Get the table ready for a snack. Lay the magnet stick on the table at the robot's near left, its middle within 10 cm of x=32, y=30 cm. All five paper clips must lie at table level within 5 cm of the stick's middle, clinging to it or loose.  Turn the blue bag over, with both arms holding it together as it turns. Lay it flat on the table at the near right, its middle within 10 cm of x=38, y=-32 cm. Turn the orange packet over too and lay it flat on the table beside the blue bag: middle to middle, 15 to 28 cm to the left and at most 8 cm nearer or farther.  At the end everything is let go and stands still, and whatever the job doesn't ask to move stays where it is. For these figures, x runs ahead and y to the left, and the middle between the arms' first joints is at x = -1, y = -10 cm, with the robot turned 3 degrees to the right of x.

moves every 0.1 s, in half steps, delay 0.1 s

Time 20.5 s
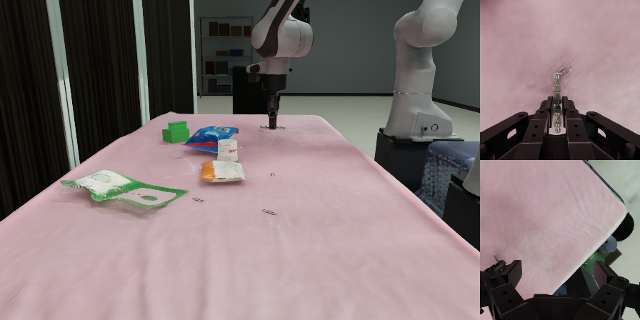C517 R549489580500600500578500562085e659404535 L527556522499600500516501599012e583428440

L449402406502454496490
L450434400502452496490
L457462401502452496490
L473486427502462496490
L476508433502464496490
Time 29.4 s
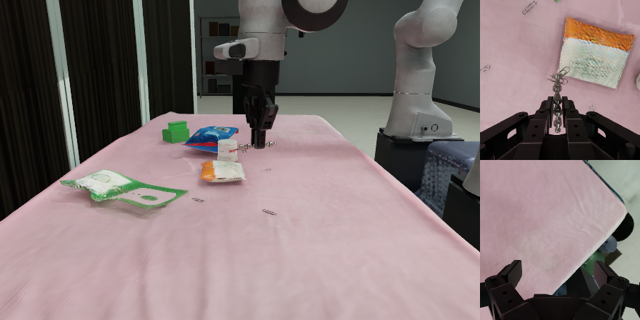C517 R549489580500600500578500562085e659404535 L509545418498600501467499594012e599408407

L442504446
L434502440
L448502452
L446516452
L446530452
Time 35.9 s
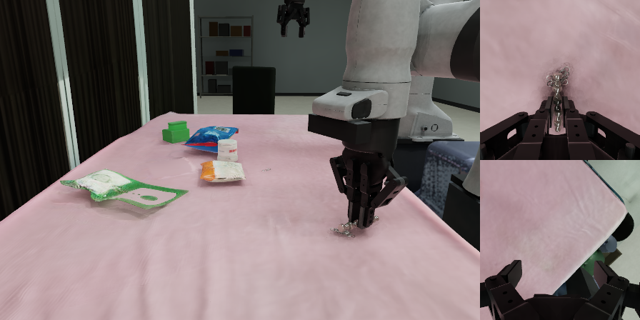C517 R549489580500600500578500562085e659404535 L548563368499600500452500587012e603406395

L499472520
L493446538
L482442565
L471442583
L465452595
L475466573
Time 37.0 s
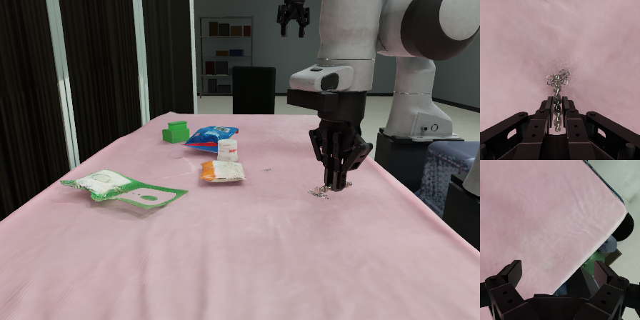C517 R549489580500600500578500562085e659404535 L542556391499600501453499588012e611404400

L463486573
L457486586
L462488567
L461492573
L461496575
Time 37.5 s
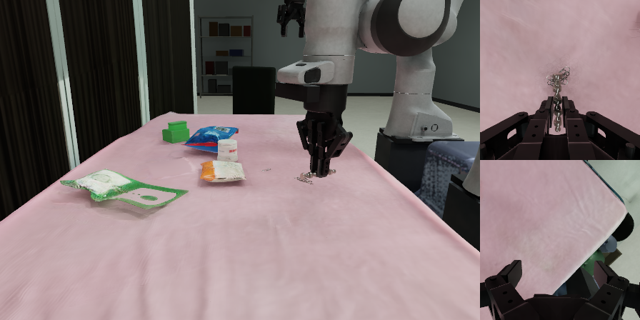C517 R549489580500600500578500562085e659404535 L539555404499600501453499588012e610404403

L457498588
L462498571
L461498575
L459498577
L455498590
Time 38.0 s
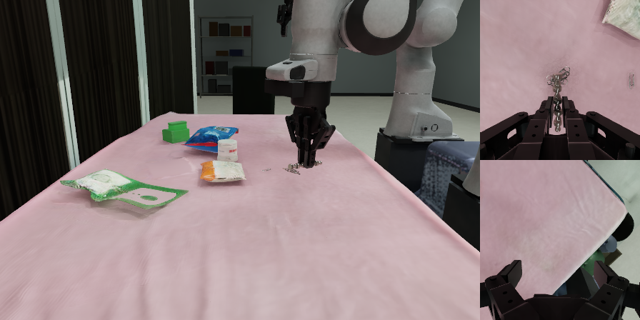C517 R549489580500600500578500562085e659404535 L535555417499600501453499588012e607405406

L460498571
L459502575
L459506577
L459506579
L455514588
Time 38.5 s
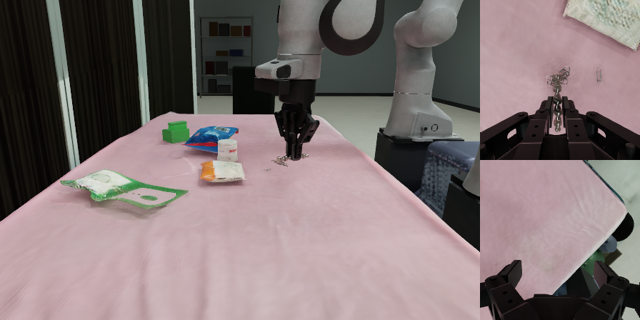C517 R549489580500600500578500562085e659404535 L530555430499600501453498588012e603406410

L453520592
L459518573
L464530559
L468540545
L473546521
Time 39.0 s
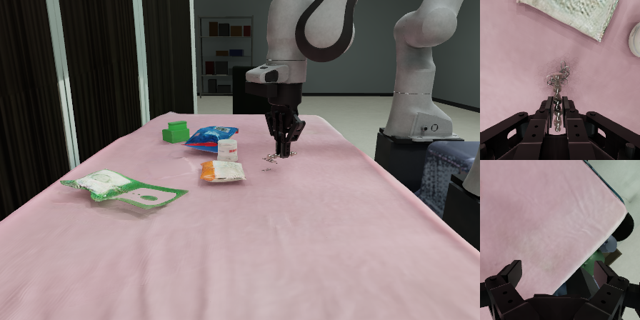C517 R549489580500600500578500562085e659404535 L526558443500600502453498588012e597410415

L478548505
L478534499
L478520499
L478514499
L478514499
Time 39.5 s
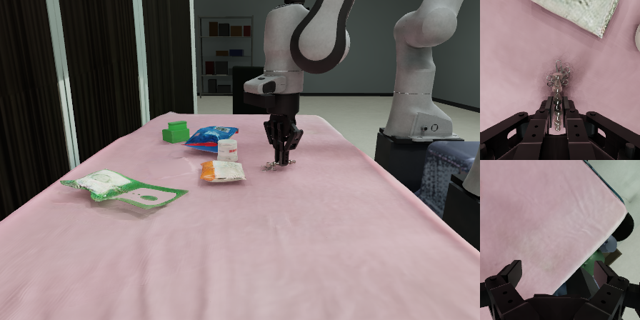C517 R549489580500600500578500562085e659404535 L526563445501600502453499588012e592412416

L478514499
L478514499
L482482487
L485452477
L496446448
L507444424
L519448407
L528460399
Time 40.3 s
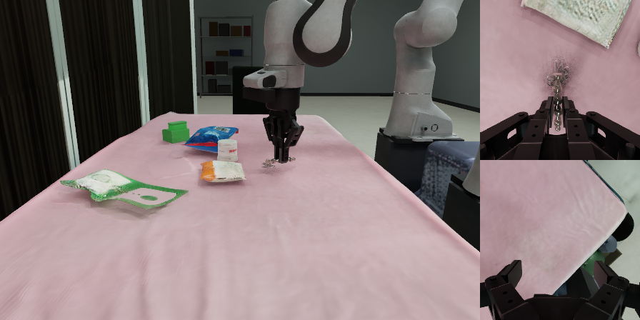C517 R549489580500600500578500562085e659404535 L526559439500600501452499587012e595410414

L532468399
L535472403
L533476405
L529478407
L527478407
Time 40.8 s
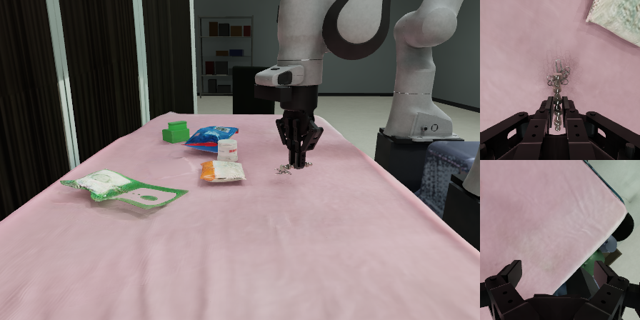C517 R549489580500600500578500562085e659404535 L533557418502600500452501587012e603406407

L525480407
L523480407
L523480409
L523480409
L523482409
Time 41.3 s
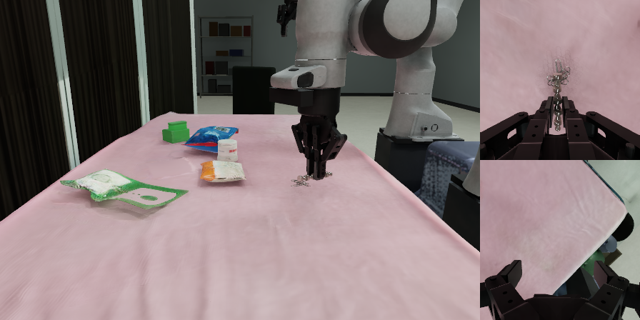C517 R549489580500600500578500562085e659404535 L538557402502600500451501587012e607405403

L523482407
L523484407
L523486405
L521488409
L517496415
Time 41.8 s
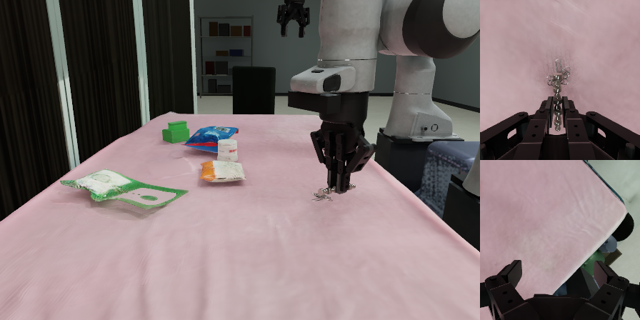C517 R549489580500600500578500562085e659404535 L544556385502600501451500587012e611404399

L513500425
L510504438
L506508448
L499506462
L495514472
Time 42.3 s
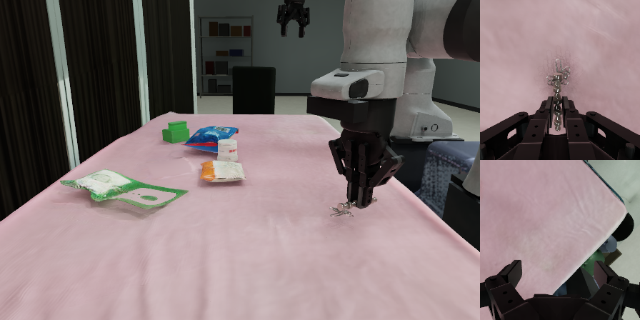C517 R549489580500600500578500562085e659404535 L549557373501600501451500587012e611404396

L491518480
L491520482
L489522482
L489520482
L487520482
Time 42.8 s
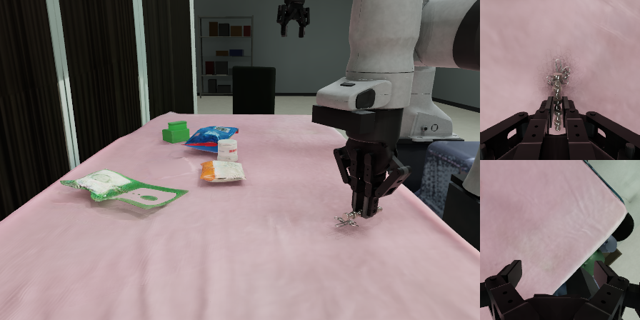C517 R549489580500600500578500562085e659404535 L550561371501600501451499587012e608405395

L485518484
L484512487
L482508489
L480502489
L480502491
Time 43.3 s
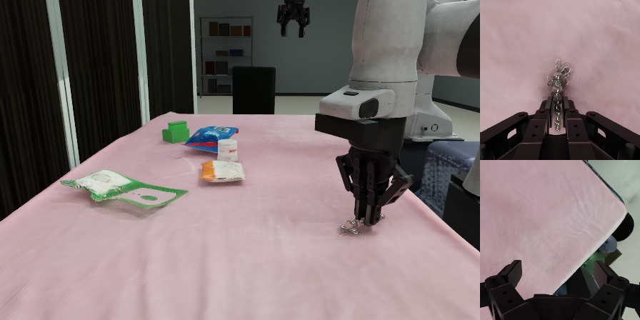C517 R549489580500600500578500562085e659404535 L551563370500600501451500587012e604406395

L480502491
L480502491
L482502491
L488502492
L494502496
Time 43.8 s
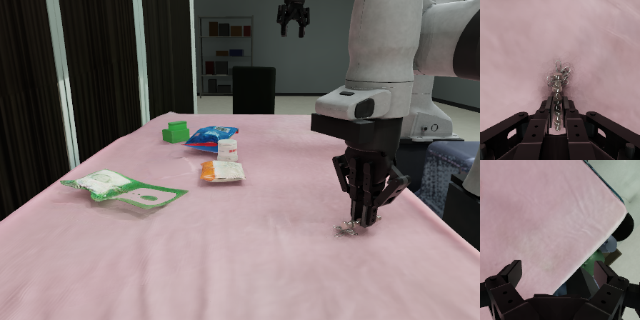C517 R549489580500600500578500562085e659404535 L549563369500600500452500587012e603406395

hold
hold
hold
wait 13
R487510474500504500493 L504500502500500500528
R476518449500506500493 L504500502500500500528
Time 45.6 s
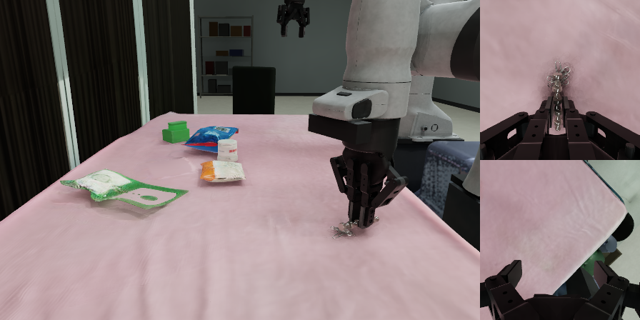C517 R549489580500600500578500562084e659404535 L548563368500600500452500587012e603407395

R465528423498510500500 L504500502500500500528
R470528431498510500500 L498496500500500500520
R469534425498512500493 L490472498500500502517
R467534421496514502493 L488452498500500502509
R463536411496516502500 L490432498500500502506
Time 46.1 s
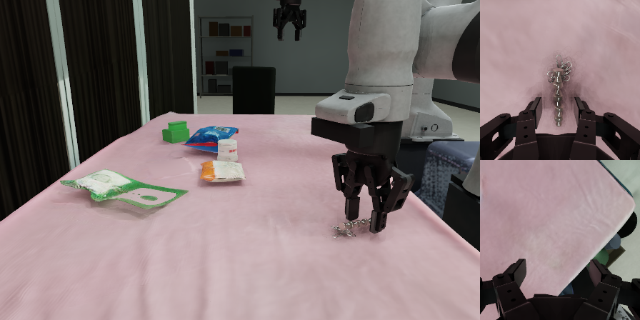C517 R544492570501600501580498560073e656403534 L549564369501600500452500588043e603406395

R471530427496512502500 L494436500
R471532425498512502494 L479436515508500504500
R471532423496514502494 L465438529516504505500
R467536413496516504500 L451440542522508505500
R473530429496514502500 L457450536518508505500
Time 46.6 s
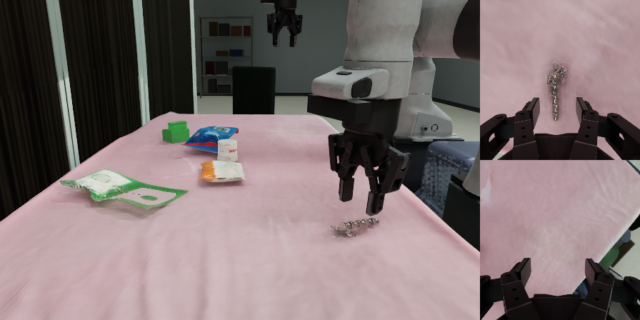C517 R538496558501600501583498555065e651402533 L546556369499600503453496588046e611404395

R473530425498514502493 L447462542522510505505
R471532423498514502493 L442474546526512507505
R465534411496516502495 L432480554530516507500
R473530429496512502500 L443486542522514505500
R471530427496512502493 L437490540524514503500
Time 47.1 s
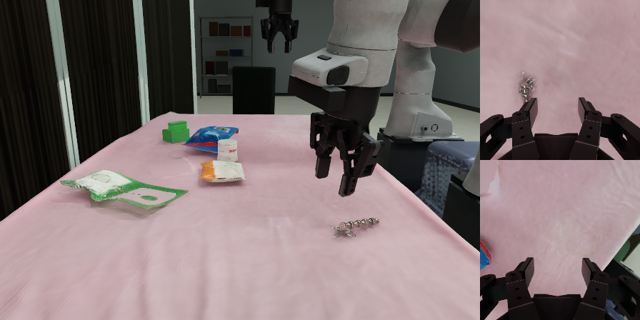C517 R533501544501600501587498550057e646401532 L537551376494598517459482589051e612404396

R469530425498514502493 L432494544526514505500
R463532413498516502494 L422492551530516505500
R469524429498514502500 L435494538522512505500
R465526427496514502493 L433496540524514505507
R463526425496514502493 L429494542526514505507
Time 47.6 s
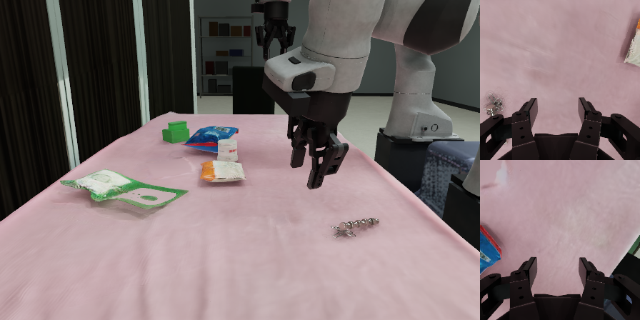C517 R528507532501600501589499545049e640401530 L527550384491594532466467588052e605406397

R457528415496516502500 L422492549530516507505
R466522431498514500500 L435492536524512505500
R463524425498514500494 L433492534524512505500
R461526423498514500494 L431492536526514507500
R457528413496516502500 L421488543532516509500
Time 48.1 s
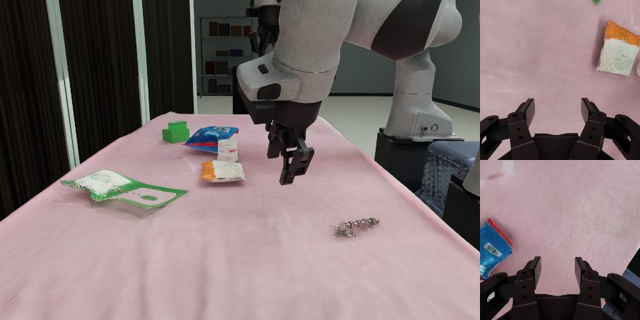C517 R523511520501600501592499540039e633401528 L517549391491588546474454585058e597409397

R465522429496514500500 L435490532524512507500
R463524427496514500493 L431492532526512507506
R461526423498514500493 L429490538528514507506
R455528414498516502495 L422488545532516509500
R463524427498514502500 L435488532524512505500
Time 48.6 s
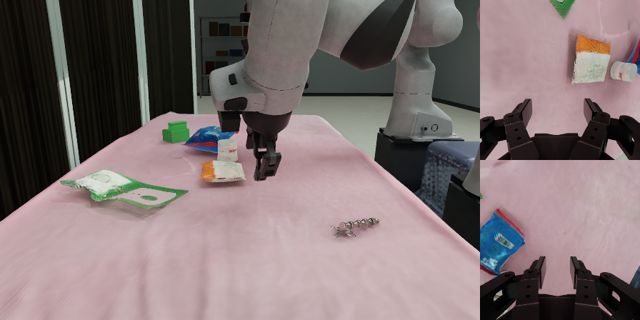C517 R517516508501600501594499534030e624403525 L507549399491580560483440578064e588413396

R463526425498514502493 L435498534524512505500
R461526423498514500493 L437506542526512507500
R457528415498516500494 L432510550530512509500
R464522431498512500500 L445508538524510507500
R461524427498514502493 L457522536520508503500
